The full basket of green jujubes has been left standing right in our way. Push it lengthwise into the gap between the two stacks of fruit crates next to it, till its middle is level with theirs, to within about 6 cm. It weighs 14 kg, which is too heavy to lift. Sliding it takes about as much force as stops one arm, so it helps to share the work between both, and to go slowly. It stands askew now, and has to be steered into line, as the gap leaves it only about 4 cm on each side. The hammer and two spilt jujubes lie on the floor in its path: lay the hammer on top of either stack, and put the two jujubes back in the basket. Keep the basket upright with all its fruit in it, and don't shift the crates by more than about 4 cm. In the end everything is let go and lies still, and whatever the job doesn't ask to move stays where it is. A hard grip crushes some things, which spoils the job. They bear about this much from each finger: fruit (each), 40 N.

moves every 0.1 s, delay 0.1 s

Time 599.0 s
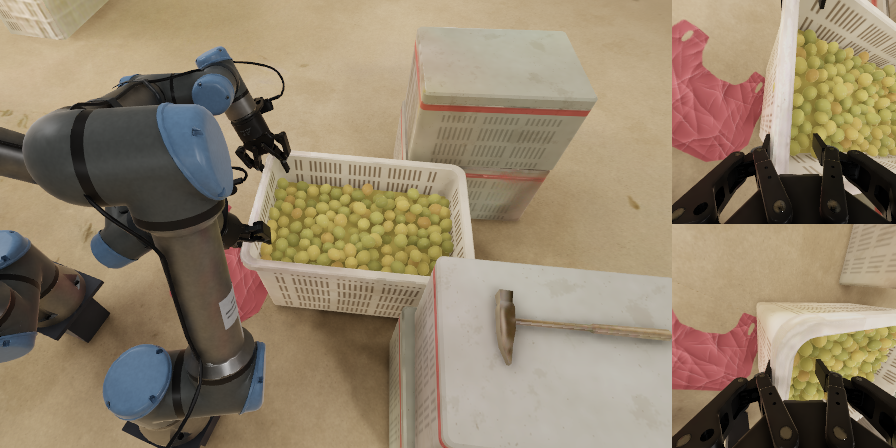C554 R459701430538588472592460501056 L453700376536588532593462500057

R500500500 L500500500
L496499502
R495501503 L497499501
R496501503 L496500501
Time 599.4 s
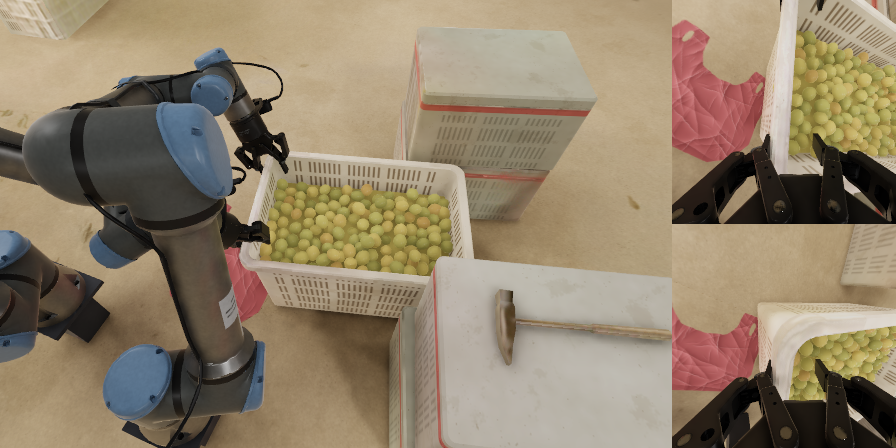C554 R458702430538588473592460500056 L452700377536587532592462500056

R497501502
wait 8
R501500499 L501502499
R503500499499501499500 L502504499500500498500
R504500498 L503505499
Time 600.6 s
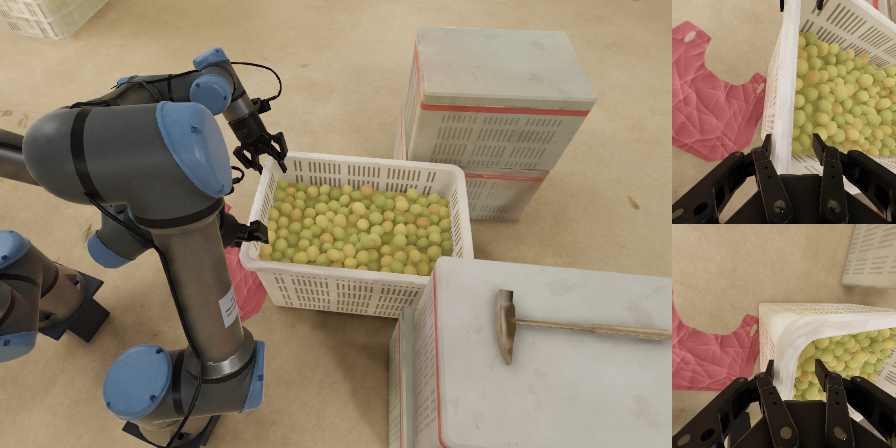C554 R457702431538588472592460500056 L452700377536587532592462500056

R505500498 L502505498
R504499498 L502502499
R503499499 L503499499
R503498499 L503497500
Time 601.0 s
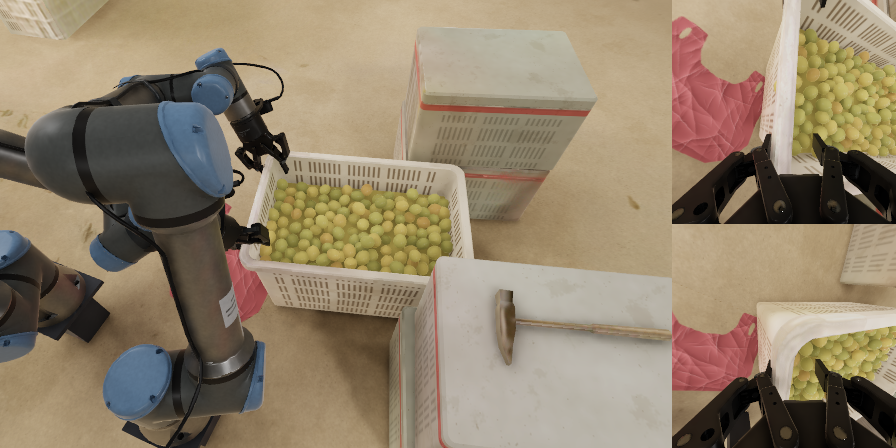C554 R458702430539588471591460500056 L452702376538587532592460500056

R504498499 L504497500
R505498499 L503497500
R506497499 L504497500
R506497499 L503497500
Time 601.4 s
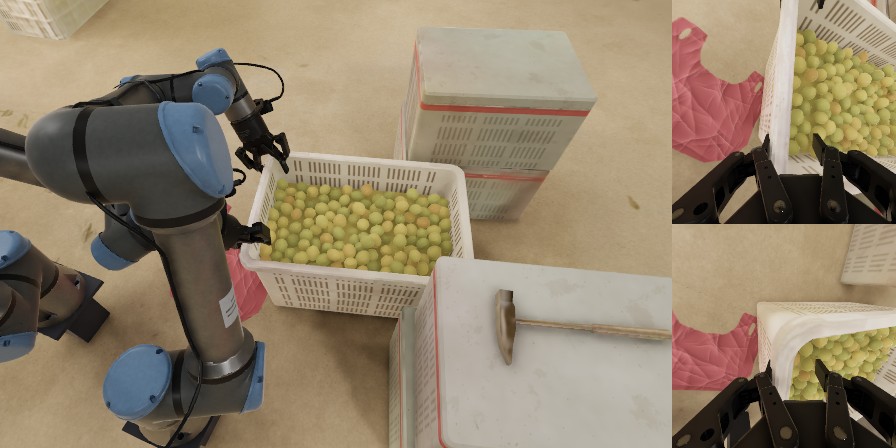C554 R458702430538588471592460500056 L453701376537587532592461500056

R506496499 L504496500
R507496499 L504496500
R507495499 L504496500
R507495499 L504495500
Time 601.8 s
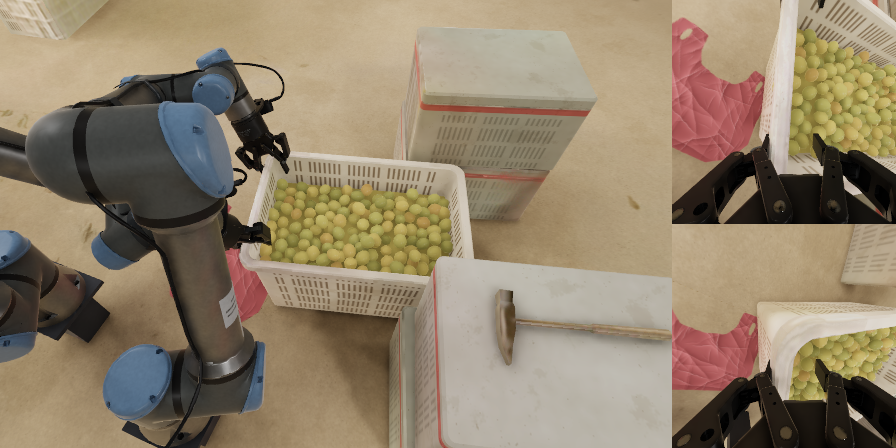C554 R459702430538588471592460500056 L453701376536587532592461500057

R508494498 L505494500
R508494499 L505494499
R508494499 L505494499
R508493498 L505493500
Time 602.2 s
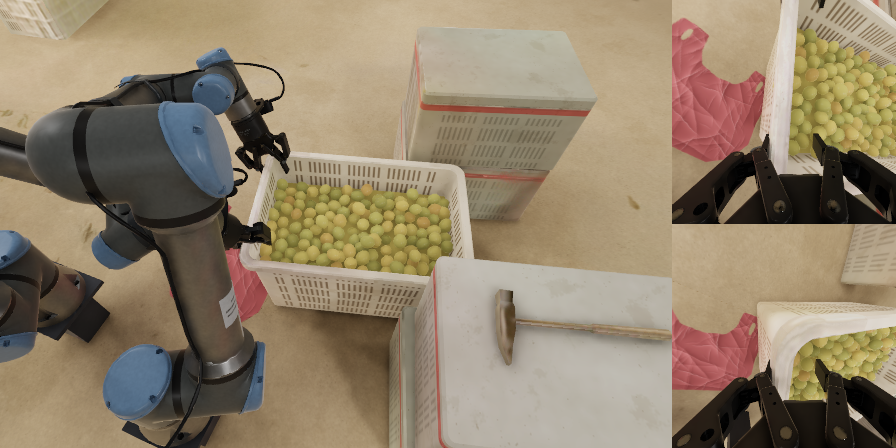C554 R459702430538588471592460500057 L453701376536588532592462500057

R508494499 L505494500
R509493499 L506493500
R509493499 L506493500
R508493498 L506493499
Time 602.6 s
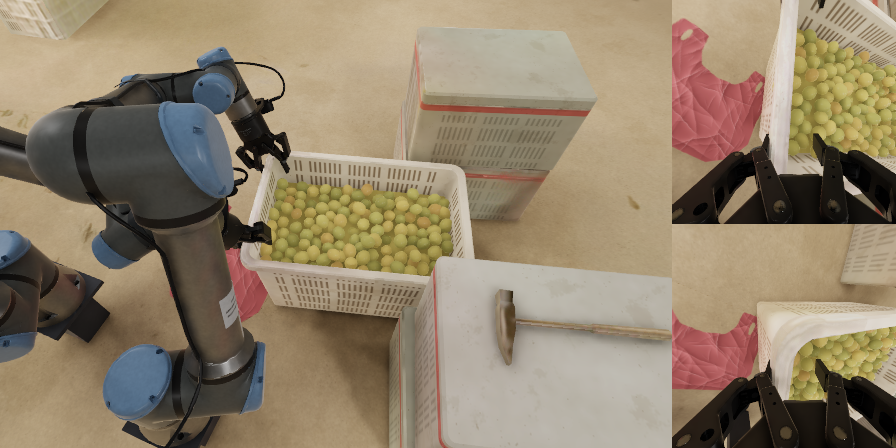C554 R459702430538588471592460500057 L453701376536588532592462500057

R509494498 L506493499
R508495498 L505494499
R508495499 L505495499
R508495498 L505495499
R508495498 L506495499
R508495498 L506495499
R509495498 L506495499
R509495498 L506495499
R509495498 L506495499
R509495498 L506495499
R509495498 L506495499
R509494498 L507495499
R510494499 L507494499
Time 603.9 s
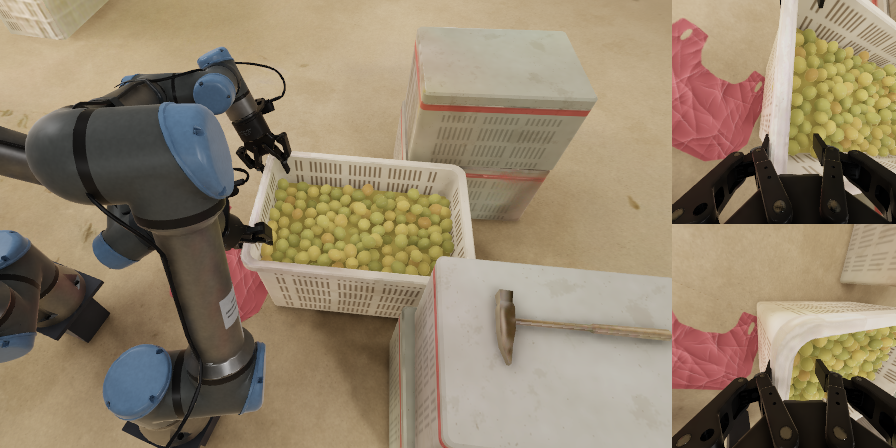C554 R459701430538588471592460500057 L454700376536588532592462500057

R510494498 L507494499
R510494498 L507494499
R510494499 L507494500
R509495499 L506495500
R509495499 L506495500
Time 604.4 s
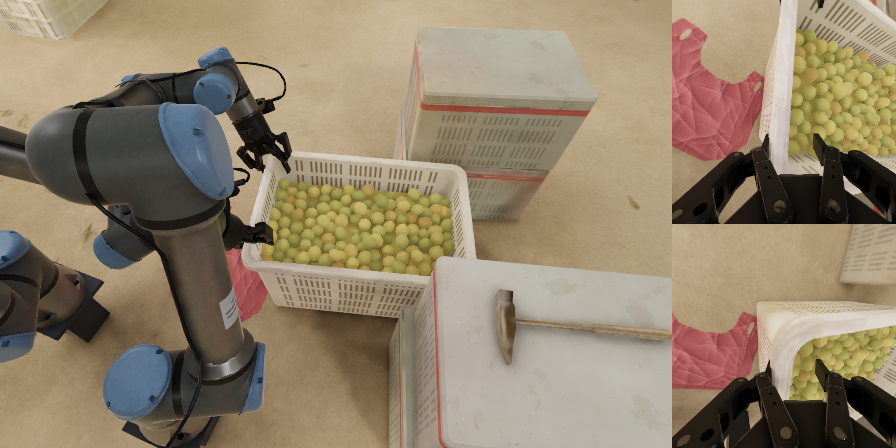C554 R460701430538588471592460500057 L454700376536588532592462500057

R509495498 L507495499
R510495498 L507495499
R510495498 L507495499
R500500500500500500500 L500500500500500500500
R500500500 L500500500
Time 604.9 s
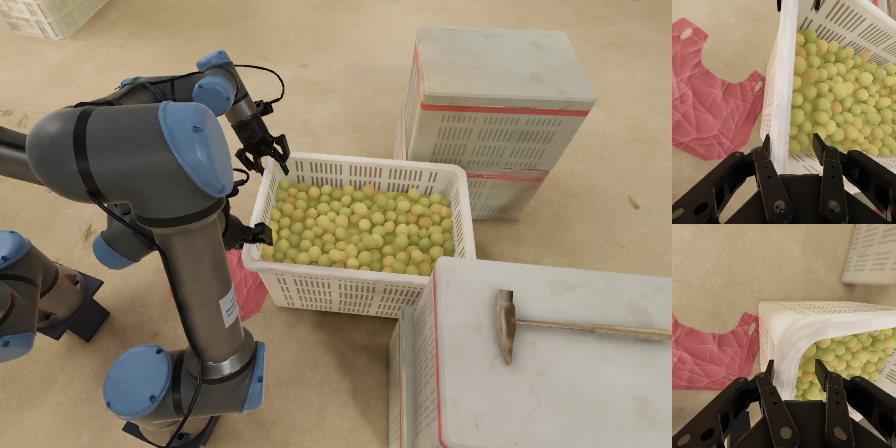C554 R458703430538588471592460500056 L454701375536588532593462500056

L496499503
R496503501 L498499503
L497500502
hold
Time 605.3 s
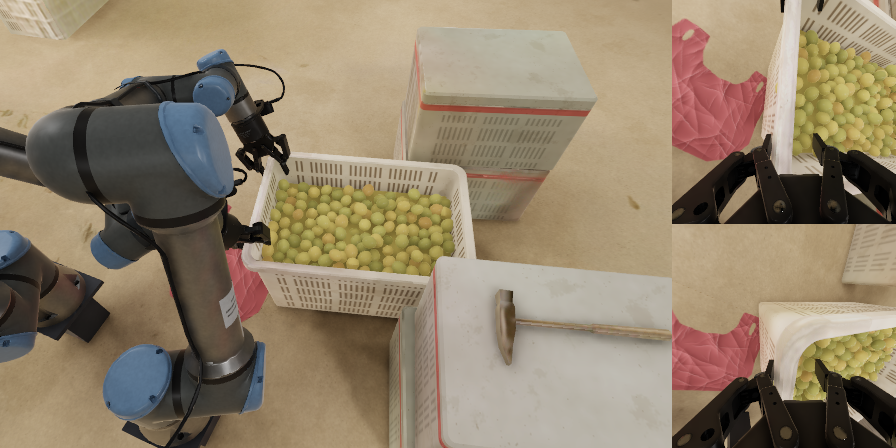C554 R459703430538588471592460500056 L453701376536588532593462500056

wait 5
R501499500500500499500 L501500500500500499500
R502497500 L502502500499501497500
R503496499 L502503499
R504496499 L502504499
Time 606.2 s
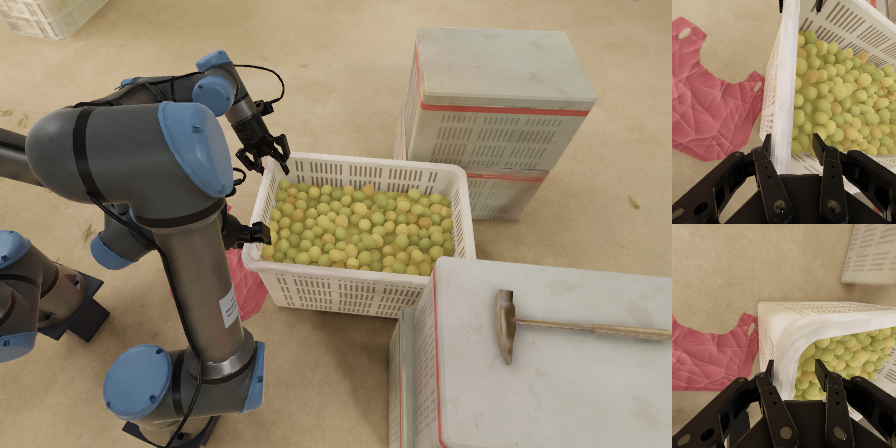C554 R459703430539588471591460500056 L453701376538587532592460500056

R504495500 L502501499
R504496500 L503499500
R503496501 L503497500
R504496501 L503497500
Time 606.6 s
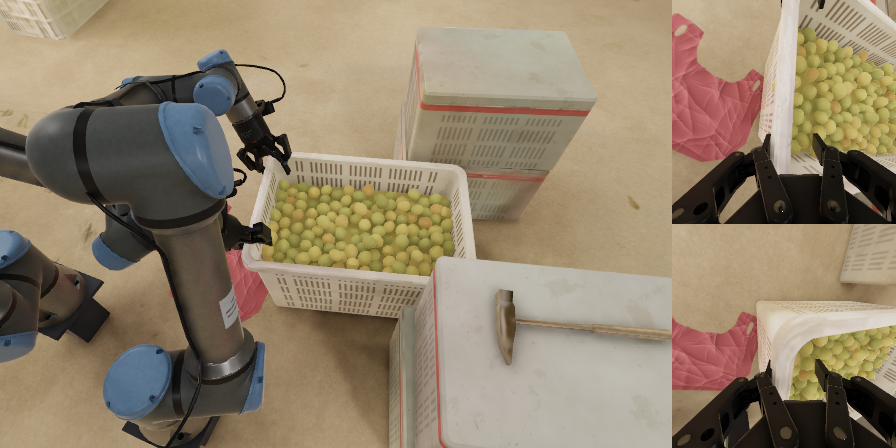C554 R460702430539587471591460500056 L454701376538587531591460500056

R505496500 L503497500
R506496500 L504497500
R506495500 L504497500
R506495500 L504496499
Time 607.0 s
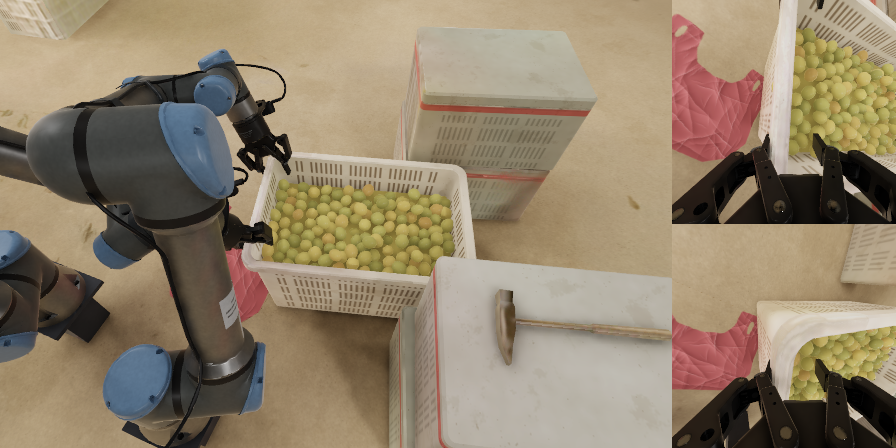C554 R460702430538588471592460500056 L454701376538587531592460500057

R506494500 L504496499
R507494500 L504495499
R507493500 L505495499
R507493500 L505494499
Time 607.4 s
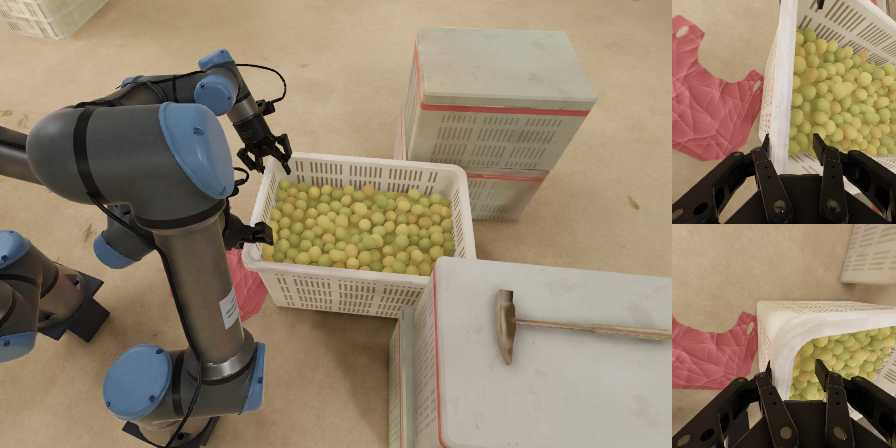C554 R460702430538588471592460500056 L454701376537587531592461500057

R508493500 L505494499
R508493500 L505494500
R508492500 L505494500
R508492500 L505493499
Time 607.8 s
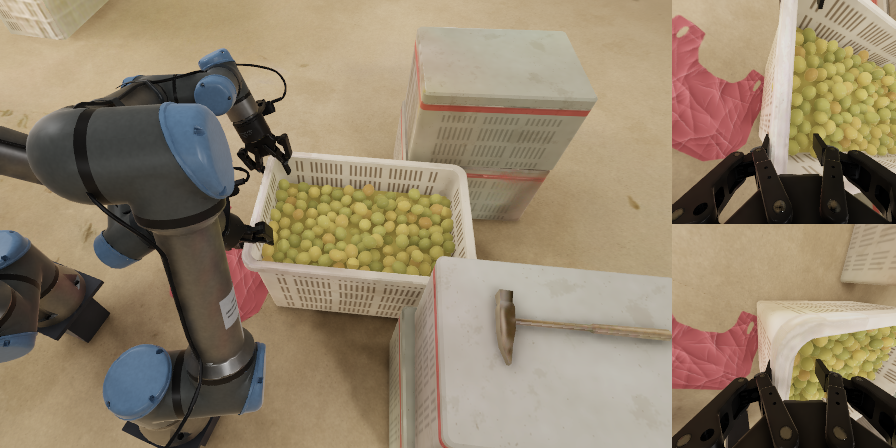C554 R460702429538588471592460500056 L454701376537588531592461500057

R508492500 L506493499
R508491500 L506492499
R508493500 L505494499
R508493500 L505494499
R507494500 L505495499
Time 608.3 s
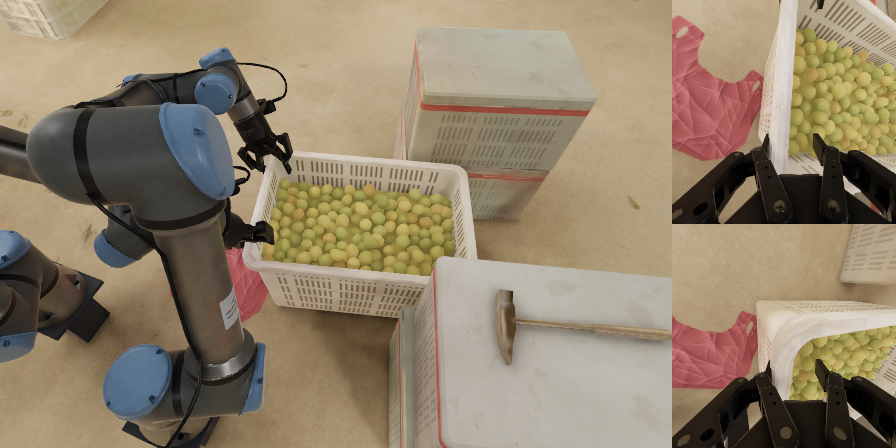C554 R460701429538588471592460500056 L455700376537588531592461500057

R508494500 L505495499
R508494500 L505495499
R508494500 L506495499
R508494500 L506495499
R508494500 L506495499
R508494500 L506495499
R508495500 L505496499
R508495500 L506496499
R508495500 L505496499
R508494500 L506496499
R500500500500500500500 L500500500500500500500
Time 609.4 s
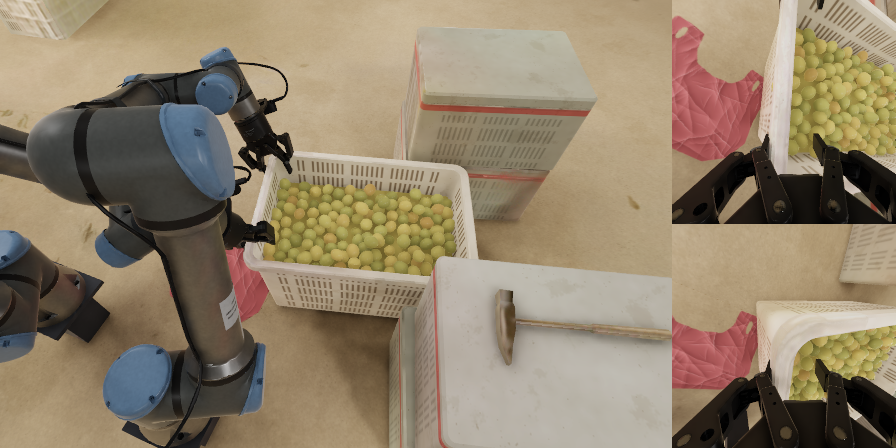C554 R461702430538588471592460500057 L455700376537587531592461500057

R500500500 L500500500
R498496501 L498498500
R497499503 L497497502
R497499503 L496498502
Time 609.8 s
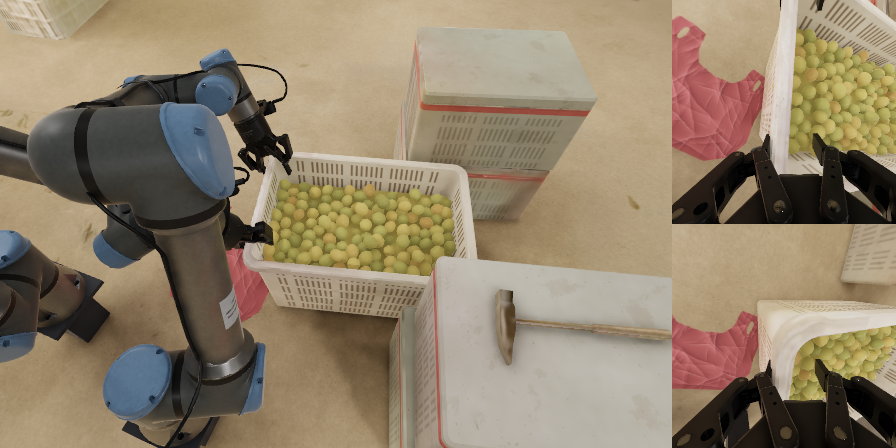C554 R460702430538588471592460500056 L454700376537588531592461500056

L497499502
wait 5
R501499500501500499500 L500501500
R501499499 L501503500500500498500
R502499499 L501504499
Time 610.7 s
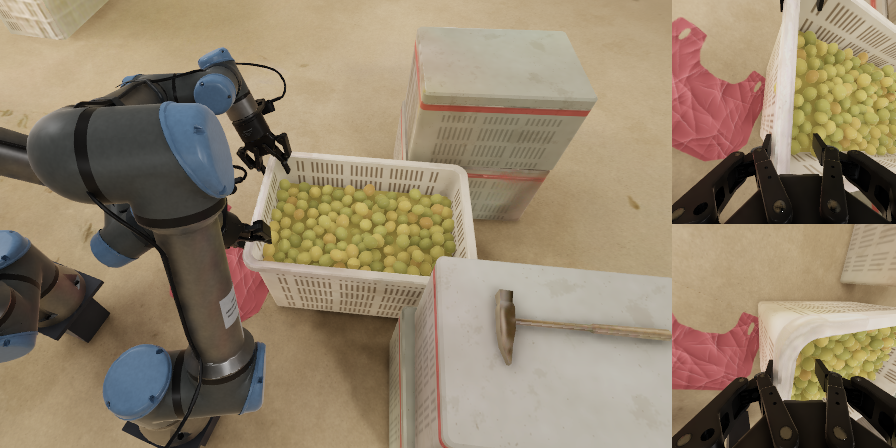C554 R459702430538588471592460500056 L454700376537587531592461500056

R502499499 L501504499
R503499499 L501503499
R503499499 L502504499
R503498499 L502502499
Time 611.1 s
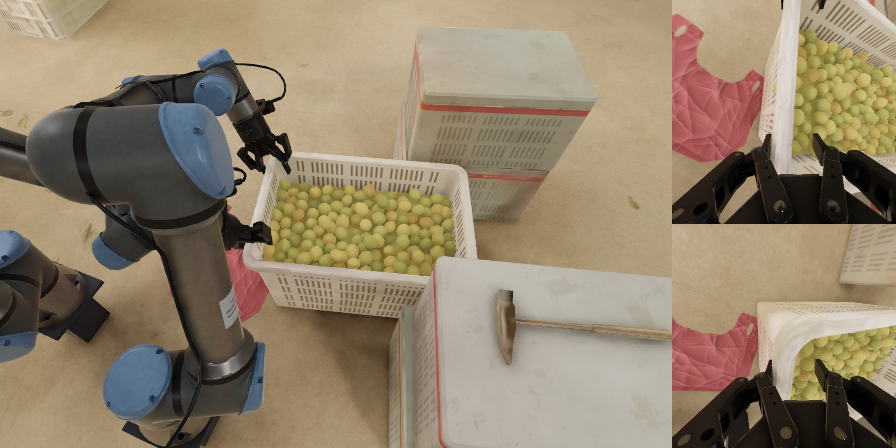C554 R460702430539588471592460500056 L454701376539587531591459500056

R503498499 L502500500
R504498499 L503497500
R505497499 L503496500
R506497499 L504496499
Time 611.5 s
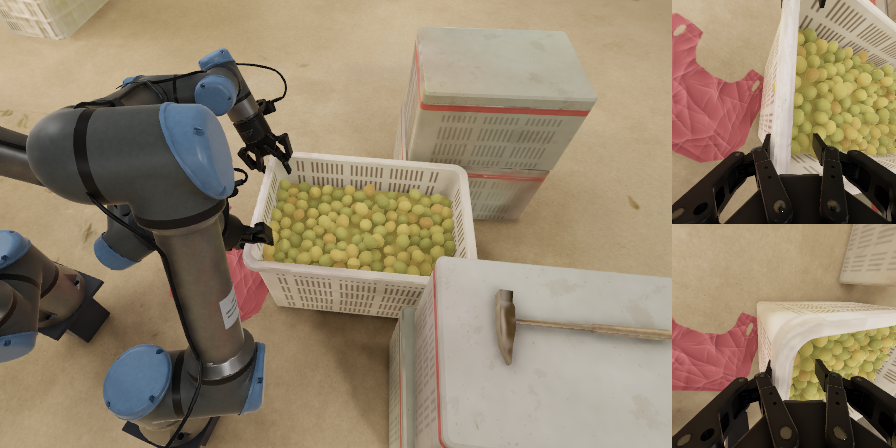C554 R460702430538588471592460500056 L454701376538587531591459500056

R507496499 L503497499
R507496499 L503497499
R507495499 L503496499
R507495499 L504496499
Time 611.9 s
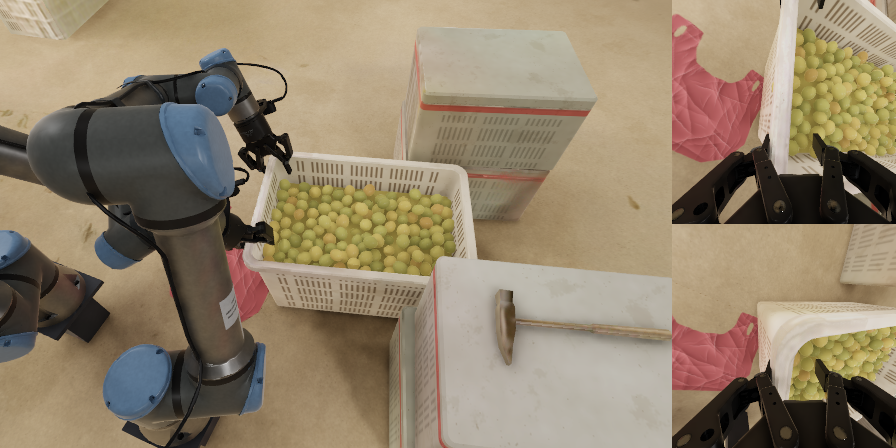C554 R460702430538588471592460500056 L455701376538587531592460500056

R507495499 L504495499
R508494499 L504495499
R508494499 L504495499
R508493499 L505494499
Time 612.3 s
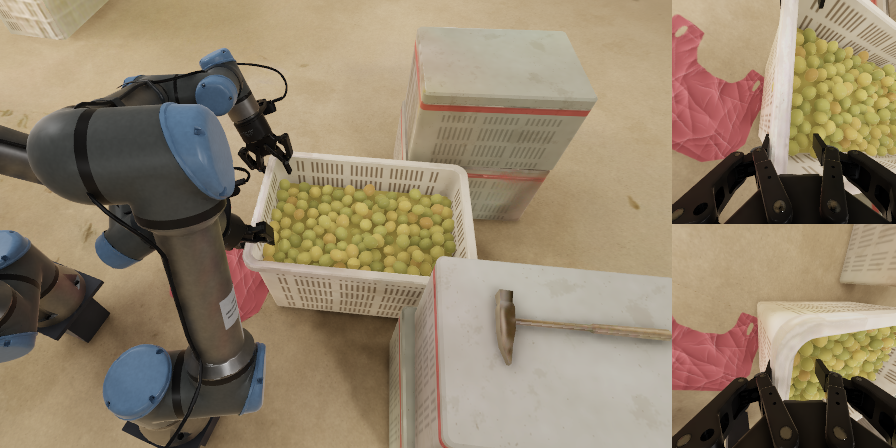C554 R460702430538588471592460500056 L455701376537587531592461500057

R508493499 L505493499
R509493499 L505493499
R509493499 L505493499
R509493499 L505493499
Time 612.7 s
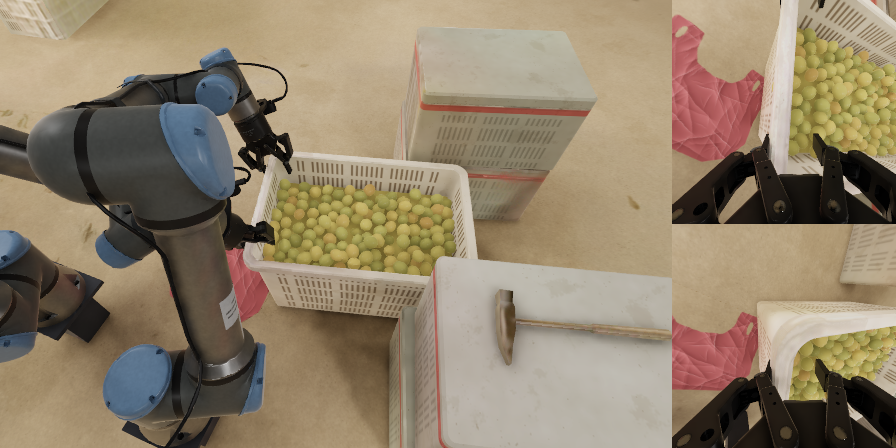C554 R460702430538588471592461500056 L455701376537587531592461500057

R509492499 L505493499
R509493499 L505493499
R509494499 L505494499
R509494499 L505494499
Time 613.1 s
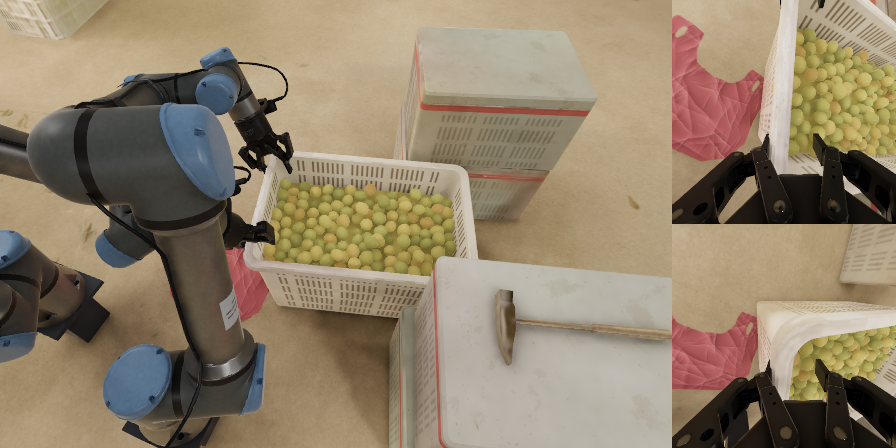C554 R461701430538588471592461500057 L456700376537587531592461500057

R509494499 L505494499
R509494499 L505494499
R509494499 L506494499
R509494499 L506495499
R509494499 L506495499
R509495499 L505495499
R500500500500500500500 L500500500500500500500
R500500500 L500500500
R500498499 L499498500
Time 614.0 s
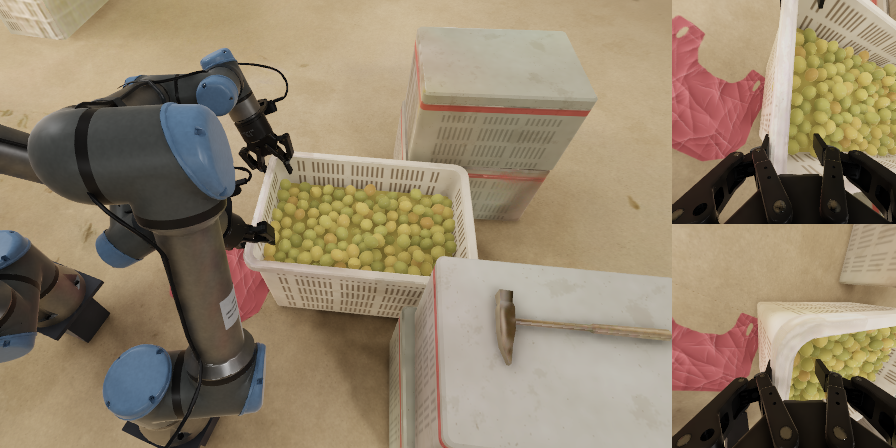C554 R461702430538588471592461500056 L455701376537588531592461500057

R496499503 L495499502
R496499503 L496500502
R497499502 L496500502
hold
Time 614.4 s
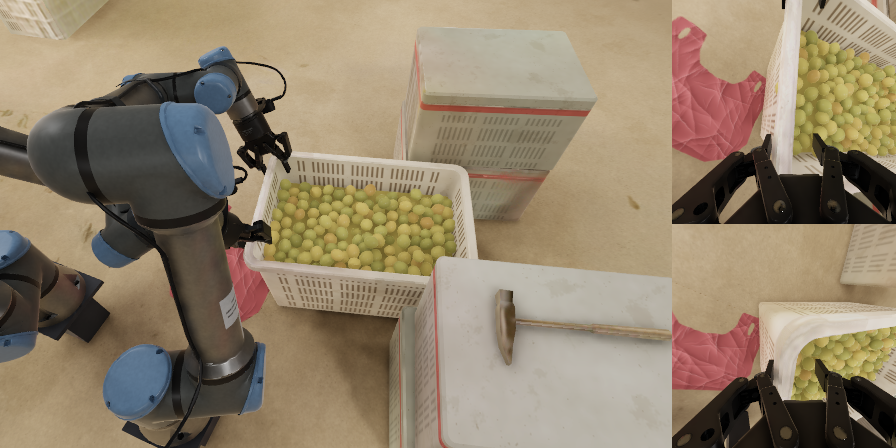C554 R460702431538588471592461500056 L454700376537587531592461500056

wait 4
R502500499501500499500 L501500499
R503500499 L502502499500500498500
R504500499 L503503498
R504500499 L503505498
R504499499 L502503499
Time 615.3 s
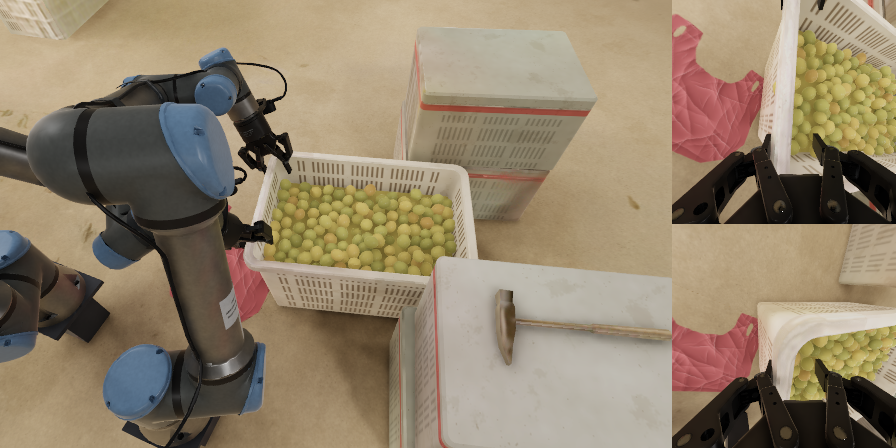C554 R460702430538588472592460500056 L454701376539587531591459500056

R503498499 L503500500
R504498499 L503498500
R505498499 L503498499
R506497499 L503498499
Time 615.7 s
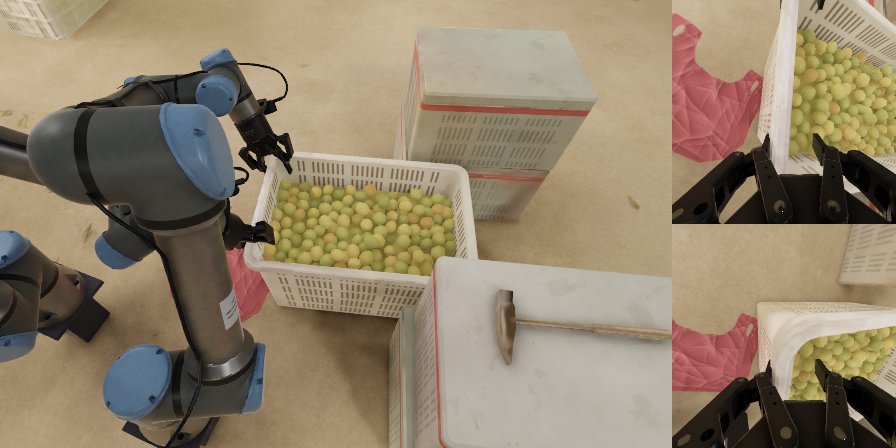C554 R461702430538588472592460500056 L455701376538587531591459500056

R507497499 L504497499
R507496499 L504497499
R507496499 L504496499
R508495499 L504496499
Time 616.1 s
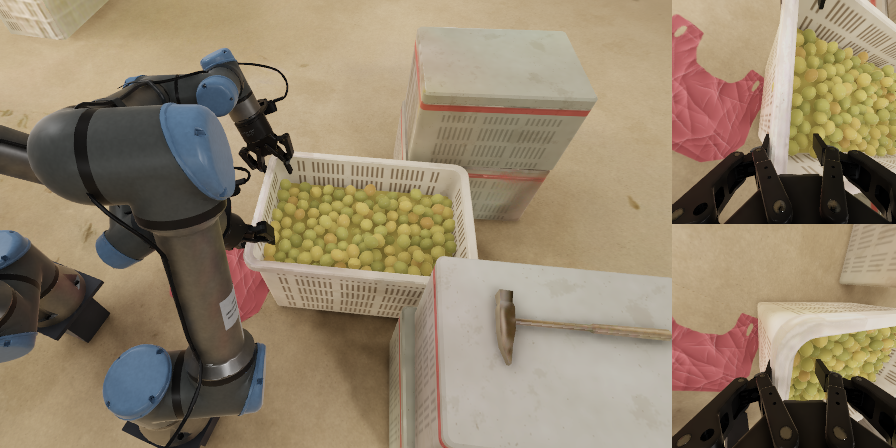C554 R461702430538588472592461500057 L455701376538587531592460501057

R508495499 L505495499
R508495499 L505495499
R508494499 L505494499
R508494499 L505494499
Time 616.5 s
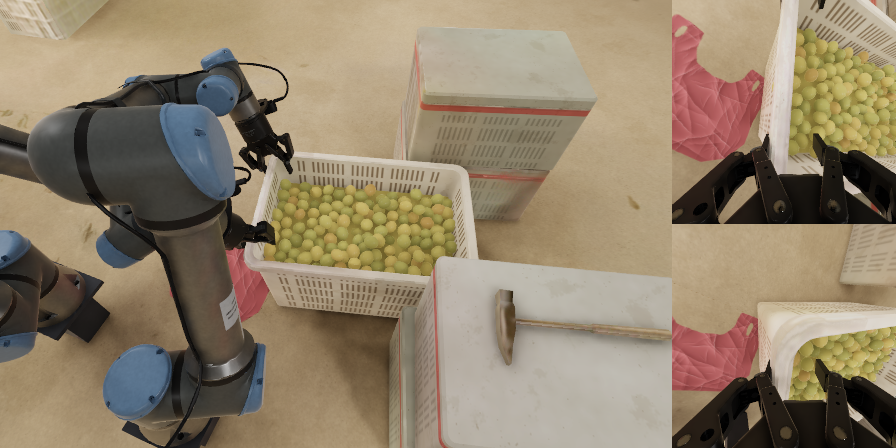C554 R461702430538588472592461500057 L455701376537587531592461501057

R509494499 L505494499
R509494500 L505494499
R509493500 L505493500
R508494500 L505494500
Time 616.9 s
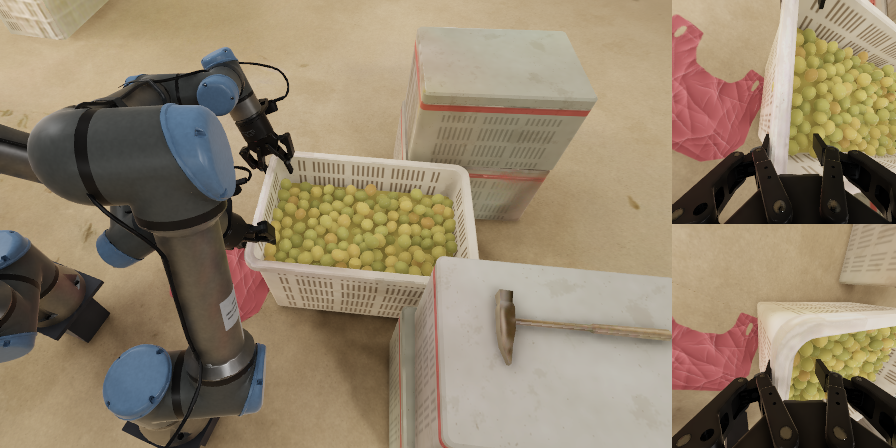C554 R461702430538588472592461500057 L456700376537587531592461501057

R508494500 L505494499
R508494499 L505494499
R508494499 L505494499
R508495499 L505495499
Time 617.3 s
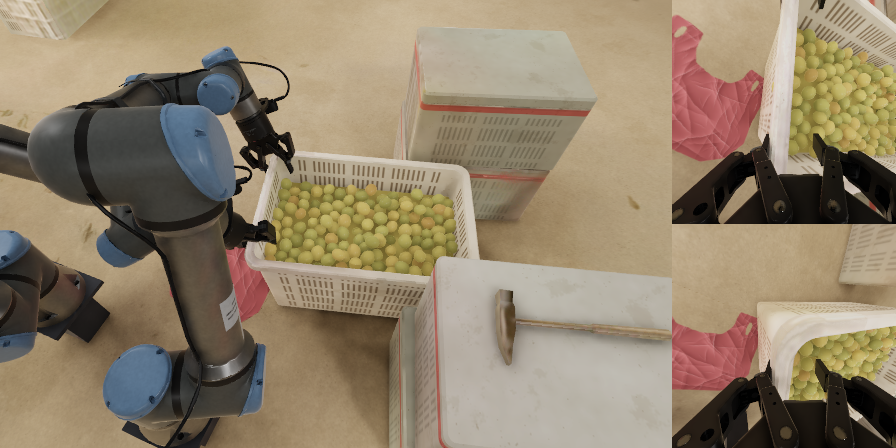C554 R462701430538588472592461500057 L456700376537587531592461501057

R508495499 L505495499
R508496499 L505495499
R508496499 L505496499
R508496499 L505496499
R508496499 L505496499
R508496499 L505496499
R509496499 L505496499
R509496499 L505496499
R509496499 L506496499
R509496499 L506496499
R509495499 L506495499
R509495499 L506495498
R500500500500500500500 L500500500500500500500
R500500500 L500500500
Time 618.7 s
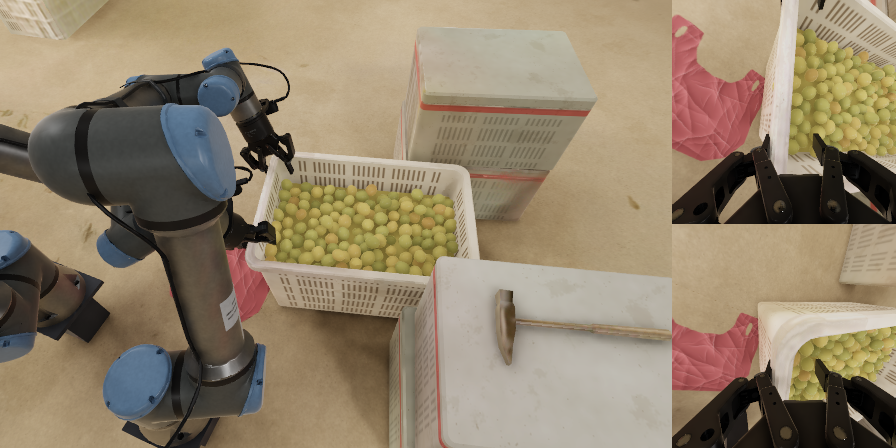C554 R461702430537588472592461500056 L456700376537588531592461501056

R497499503 L497498503
R492500506 L498498502
R493498506 L497500502
R496500503
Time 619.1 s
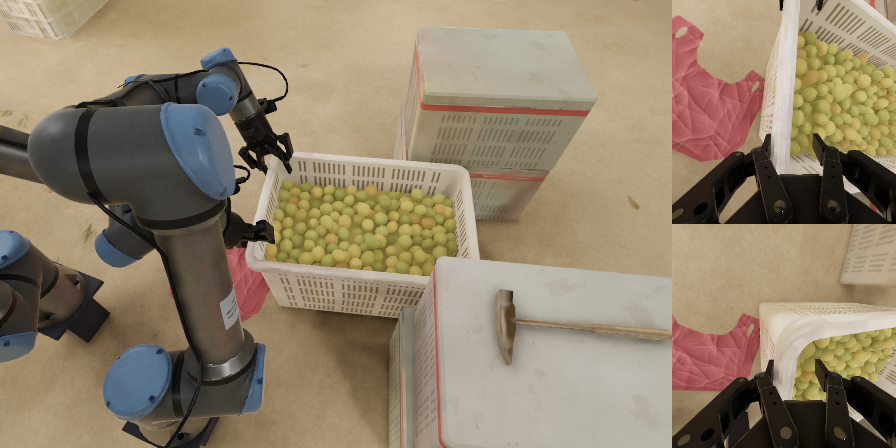C554 R460702431537588472592461500056 L455700376537587531592460501056

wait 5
R501500499
R502500498500500498500 L500502499
R502500498
R502500498 L501502499
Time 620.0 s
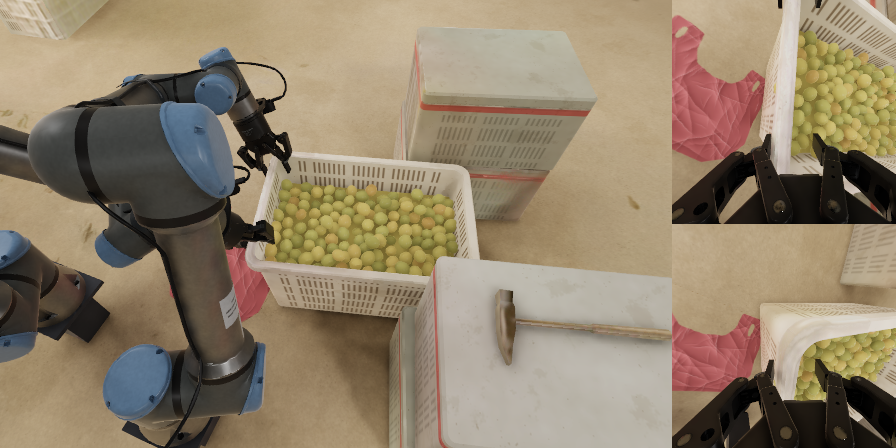C554 R460702431538588472592460500056 L455700376537587531592461501056

R502499498
R503499498 L501502499
R503498498 L502501499
R504499498 L502501499
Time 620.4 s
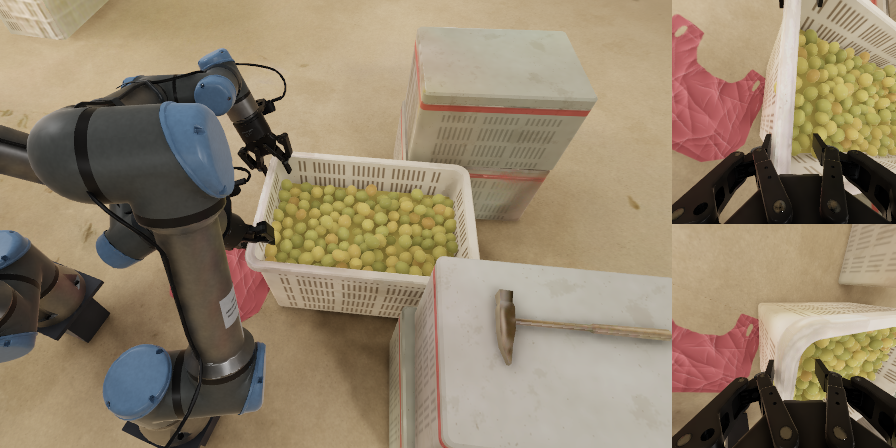C554 R460702431539588472591459500056 L455701376537587531592461501056

R503499498 L501501499
R503499498 L502499499
R503498499 L502499500
R503498499 L502498500
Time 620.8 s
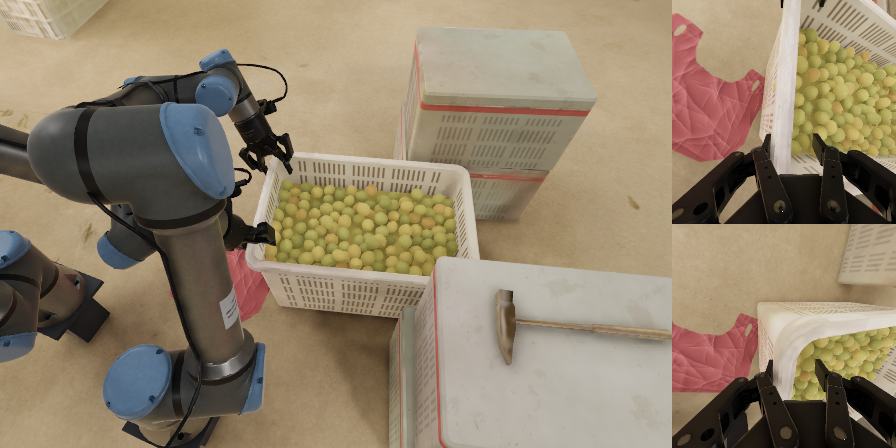C554 R461702430539588472591459500056 L456701376537587531592461501056

R503498499 L502498500
R503498500 L502497500
R503498500 L502497500
R503498500 L501498499
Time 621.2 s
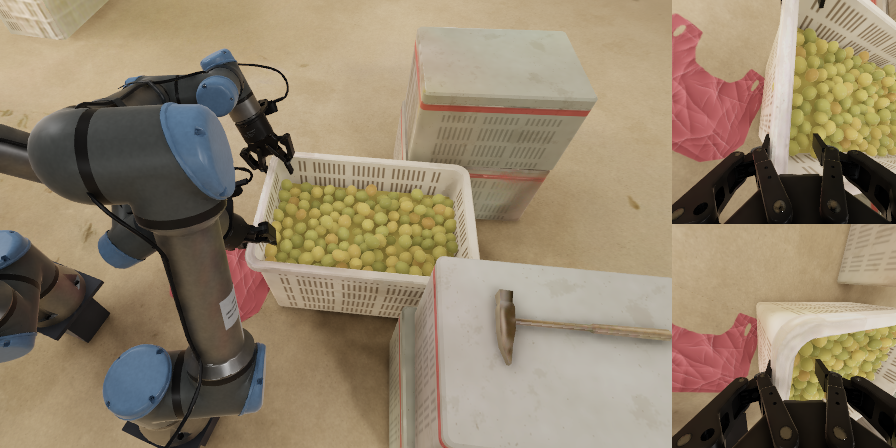C554 R462702430539588472591459500056 L456701376537587531592461501056

R502498500 L501498499
R502498500 L501498499
R502498500 L501498500
R502498500 L501498500
R502498500 L501498500
R502498500 L501499500
R502498500
R502498500
R502498500
R502498500
R502498500
R502498500
R503498500 L502499500
R504497500 L502498500
R505497500 L502498500
R506496499 L502498500
R506496500 L503498500
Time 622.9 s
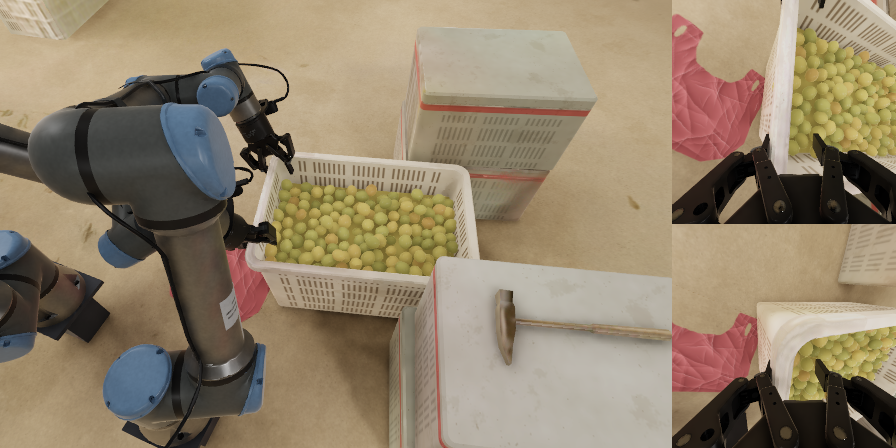C554 R462702430538588472592460500056 L456701376537588531592461501057

R507496500 L503497500
R507495499 L503497500
R507495499 L503497499
R507495499 L503496499
R507494499 L504496499
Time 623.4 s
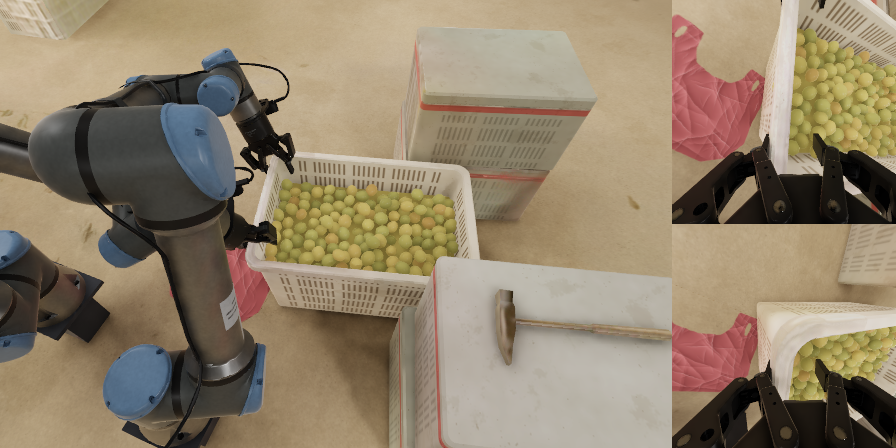C554 R462702430538588472592460500056 L456701376536588531592461501057

R507494500 L504496500
R507494500 L504496500
R507494500 L504495500
R507494499 L503496500
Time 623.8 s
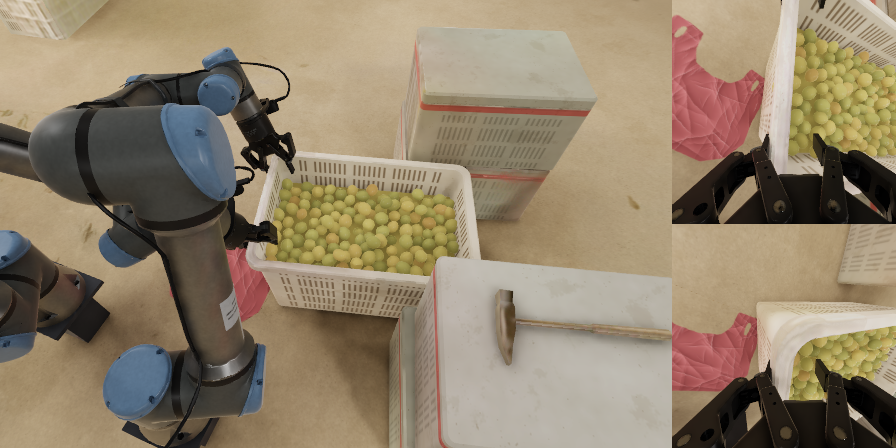C554 R462701430538588471592460500056 L457700376536588531592461501057

R507494499 L504495500
R507494499 L504495500
R507495499 L504496500
R507495499 L504496500
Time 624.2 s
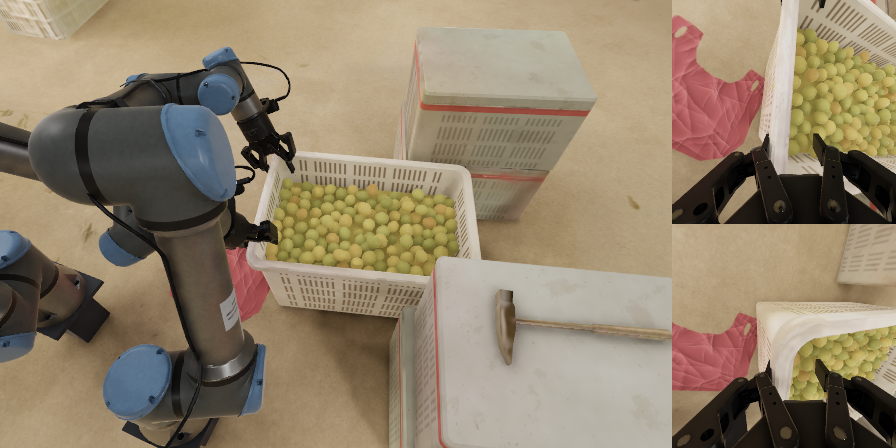C554 R462701430538588471592460500056 L457700376536588531592462501057

R507495499 L504497499
R507495499 L504497499
R507496499 L504497499
R507496499 L504497500
R507496499 L504497500
R507496499 L504497499
R507496499 L504497499
R508496499 L504498499
R508496499 L504498499
R508496499 L505498499
R508496499 L504498499
R508496499 L505498499
R500500500500500500500 L500500500
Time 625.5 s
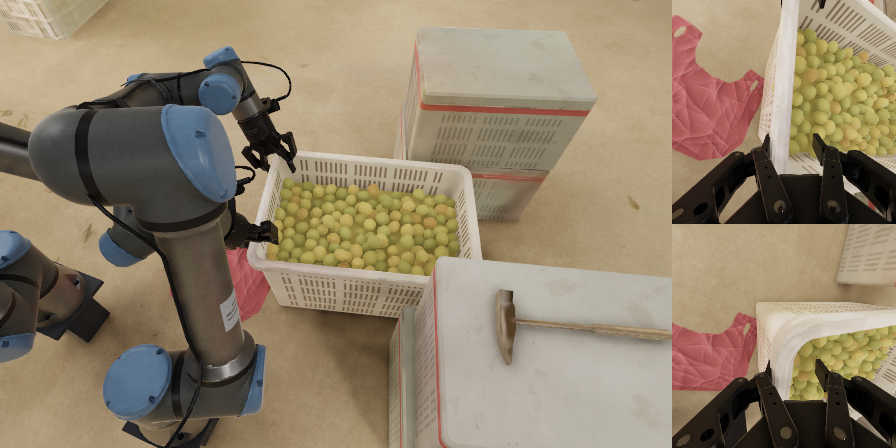C554 R463701430538588471592460500056 L457700376536588531592462501057

R500500500 L500500500500500500500
L498499502
R495499502 L497501502
R495498502 L496501502
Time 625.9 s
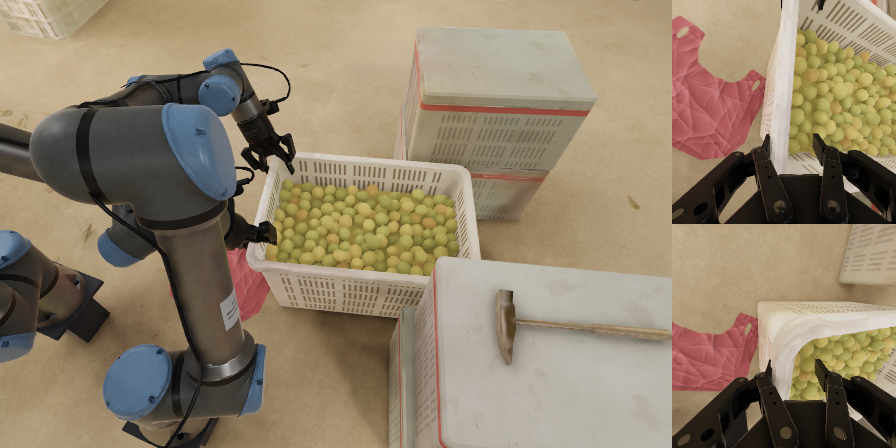C554 R462702430538588471592461500056 L456700376536588531592462501056

R496498502 L498502501
L498502500
L498502500
L498502500
L498502500
hold
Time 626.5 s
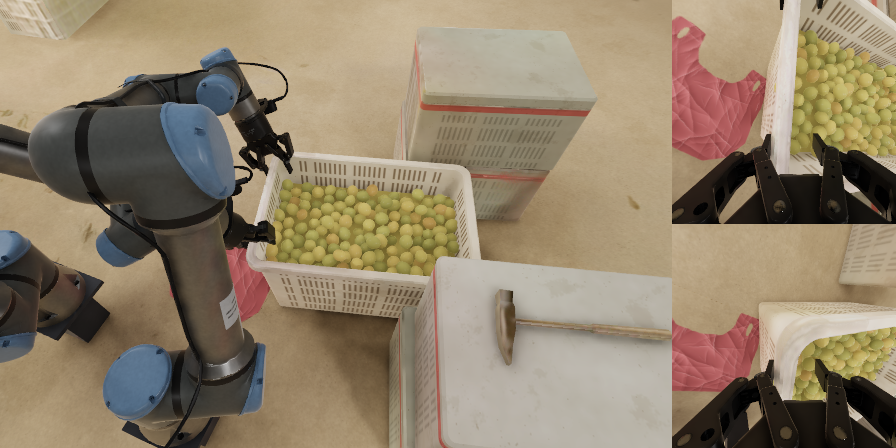C554 R461702430538588471592460500056 L456700376536588531592462501056

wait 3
R502500499 L501502500500500499500
R503500498 L502503500500501497500
R504500497 L502505500500501497500
R504500497 L502505500
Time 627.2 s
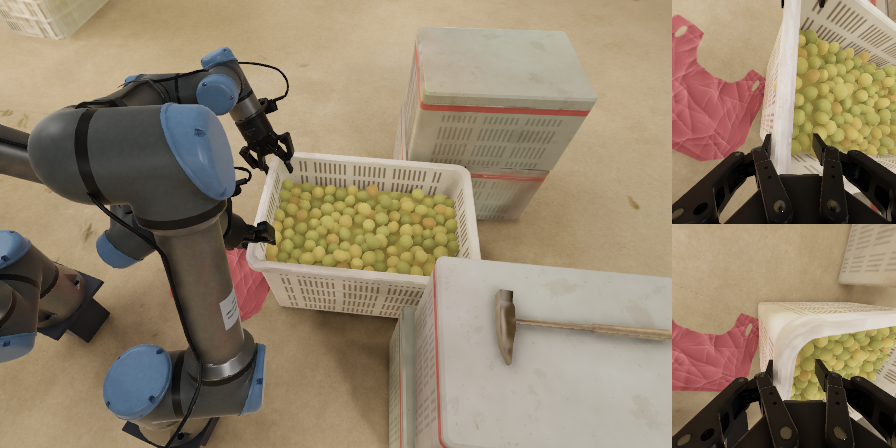C554 R461702430538588472592460500056 L456701376538587531592460500056

R504500498 L502503500
R504500499 L503500500
R505499499 L504497499
R506499499 L504497499
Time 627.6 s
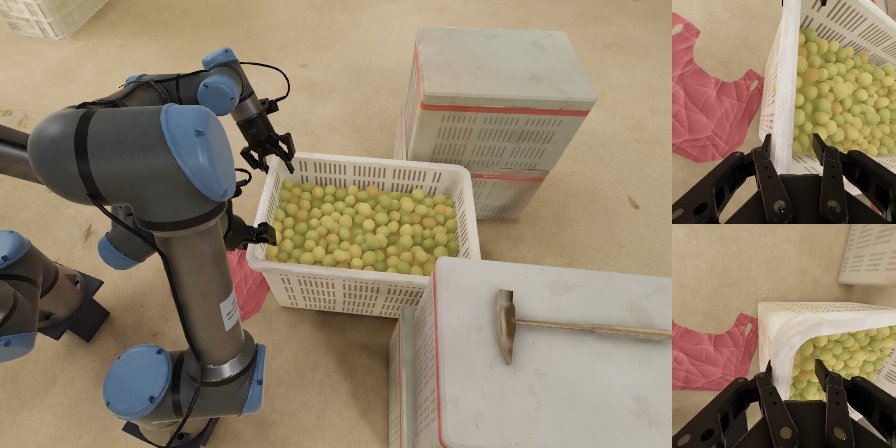C554 R462701430538588472592461500056 L456702376538587531591460500056

R507499499 L503497499
R507498499 L503497500
R508498499 L503497499
R508497499 L503497499
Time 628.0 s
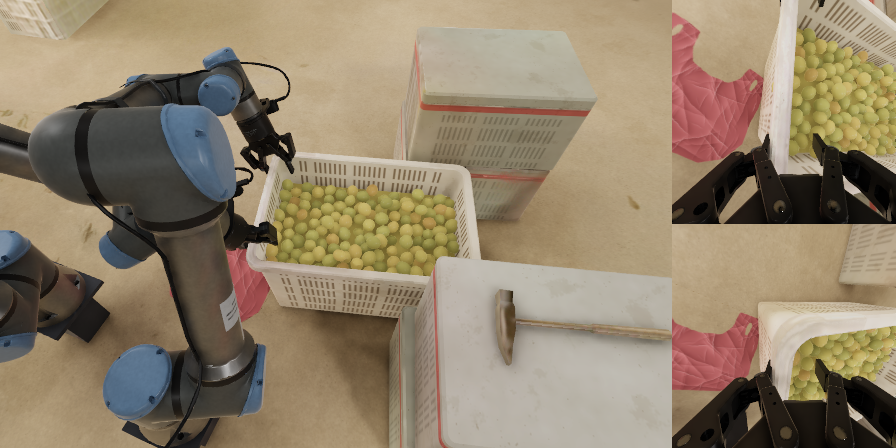C554 R462702430537588472592461500056 L457701376538587531592460500056

R508497499 L504496499
R509496499 L504496499
R509496499 L504496499
R509496499 L504496499
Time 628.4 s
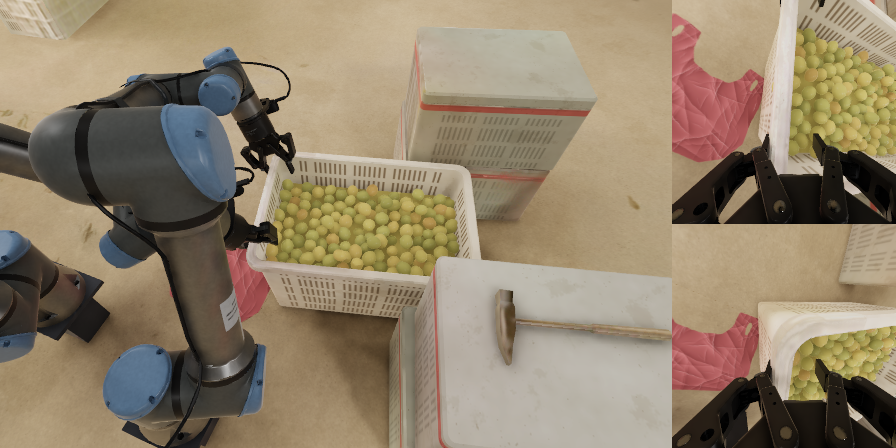C554 R462701430537588472592461500057 L457701376537587531592461500057

R509495499 L505495499
R510495499 L505494499
R509495498 L504495499
R510494498 L505494499
